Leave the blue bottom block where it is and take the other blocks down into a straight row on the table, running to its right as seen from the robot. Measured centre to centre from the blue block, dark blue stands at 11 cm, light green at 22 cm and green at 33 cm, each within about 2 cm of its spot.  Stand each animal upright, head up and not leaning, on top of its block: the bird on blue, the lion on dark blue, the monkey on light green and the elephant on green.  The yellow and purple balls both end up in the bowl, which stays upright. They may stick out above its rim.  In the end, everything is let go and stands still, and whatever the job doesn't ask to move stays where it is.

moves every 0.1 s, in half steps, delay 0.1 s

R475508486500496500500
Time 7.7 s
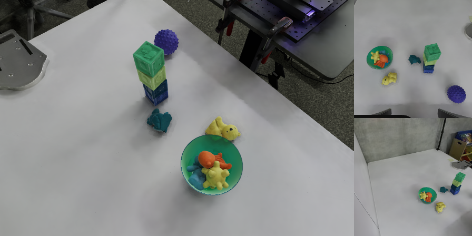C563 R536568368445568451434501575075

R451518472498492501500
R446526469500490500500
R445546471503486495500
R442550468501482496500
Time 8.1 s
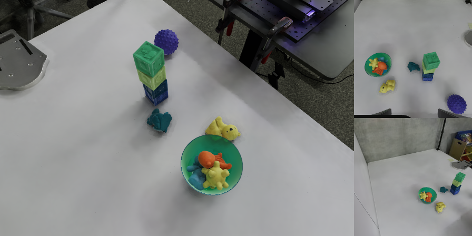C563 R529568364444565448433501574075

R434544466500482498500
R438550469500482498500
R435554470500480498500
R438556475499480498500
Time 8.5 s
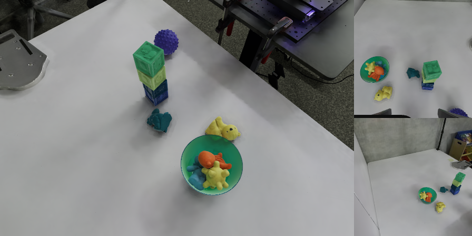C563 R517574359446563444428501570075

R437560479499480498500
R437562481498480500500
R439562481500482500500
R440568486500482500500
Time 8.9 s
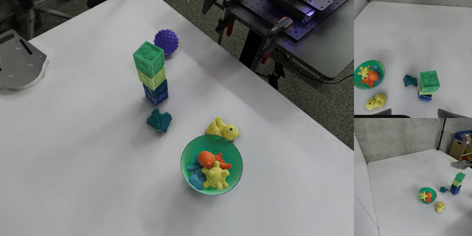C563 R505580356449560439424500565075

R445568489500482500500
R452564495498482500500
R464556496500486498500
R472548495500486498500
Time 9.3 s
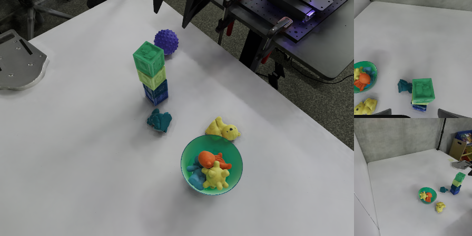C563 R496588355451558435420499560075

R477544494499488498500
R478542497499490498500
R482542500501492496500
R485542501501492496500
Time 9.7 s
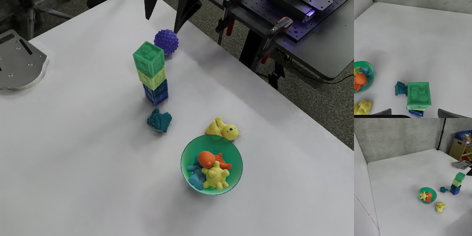C563 R491591354453556432418499557075

R488538499500494498500
R487538501501494496500
R489542504501494494500
R489542502501494494500
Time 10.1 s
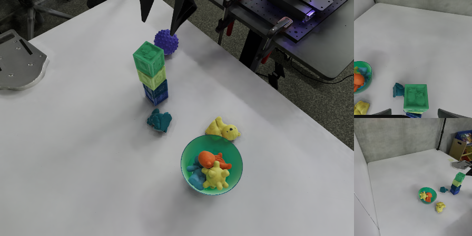C563 R489593354453555431417498555075

R493538503501496494500
R498532500501496496500
R498528500
R500530502501498494500
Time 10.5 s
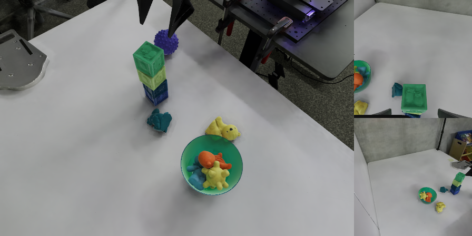C563 R488594354454555430416498554075

R501532502504498493500
R501532502504498493500
R501528502503498495500
R501518502
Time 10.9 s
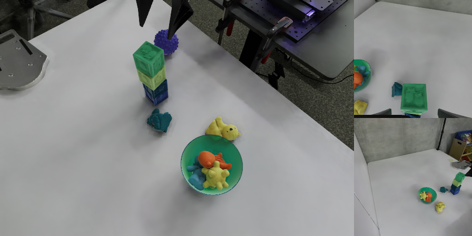C563 R488596354455556430416498554075

R501508502
R502504500
R502502500
hold
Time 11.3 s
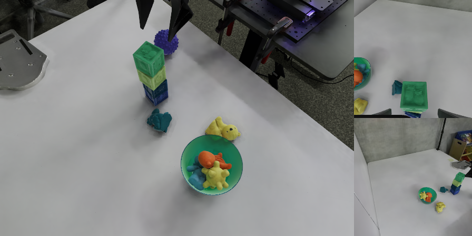C563 R488597355456557430415499553075

R490518483
R477532466499502498500
R481530469
R485530468
R486522464498504501500
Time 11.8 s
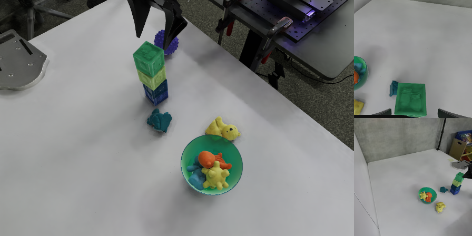C563 R485603353457558431415500553075

R482516463497506503500
R490524473500506500500
R494524482500506500500
R493520486500506500500
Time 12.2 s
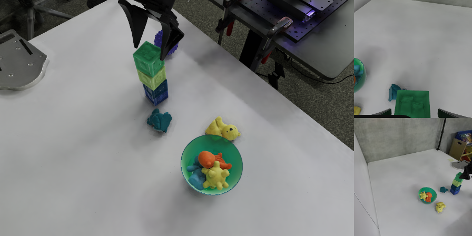C563 R483607348457557430415500553075

R496516489
R498516489
R499516487
R499518487
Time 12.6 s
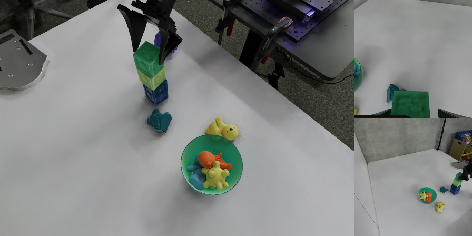C563 R482610348456557430415500553075

R501518488
R502514490
R504508491
R504504491
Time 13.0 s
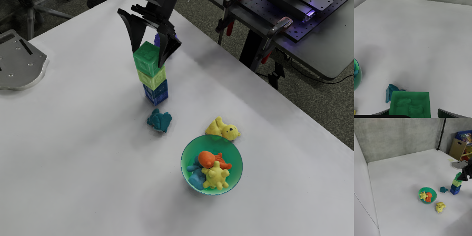C563 R481612347456557430415500553075

R504504491
R504504493
R504504493
R503506495
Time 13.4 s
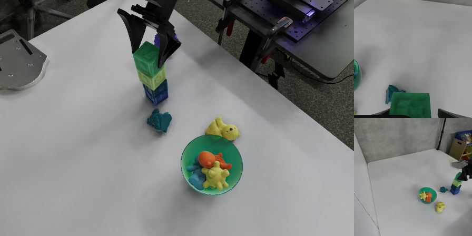C563 R481612347455556431416500554075

R505506497
R504506501
R503506503
R503506503
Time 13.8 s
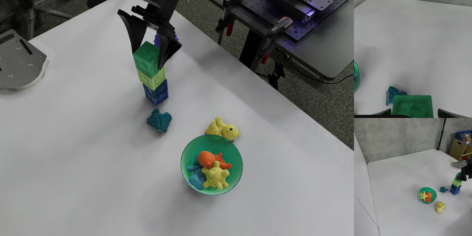C563 R481612346454556431416500555075

R503506503
R503506503
R503506503
R503506503
R503506503
R502502500
hold
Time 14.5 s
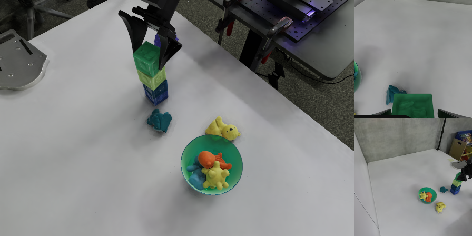C563 R482612346455557431417500555075

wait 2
R500500500500500500493
R500500500500500500493
R500500500500500500487
R500500500500500500487
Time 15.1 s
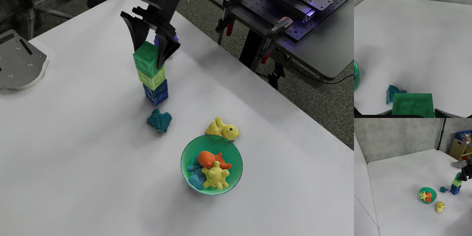C563 R482612346455557431417500555064

R500500500500500500493
R500500500500500500487
R500500500500500500493
R500500500500500500487
